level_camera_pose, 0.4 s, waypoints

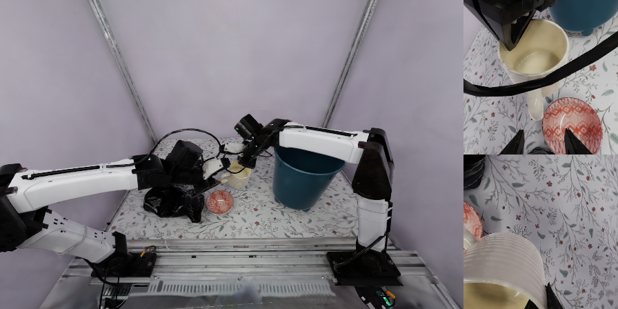R 18 459 495, -37 84 41, 23 -35 91, 7. L -79 447 394, 55 68 49, 35 35 -87, 37. Camera 650, -3 64 76, 100 4 0
R505615374463584541523465591007 L480612348555568549535535413037

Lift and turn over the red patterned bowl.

R505614374463583541523465591000 L480629339531583546535535413038
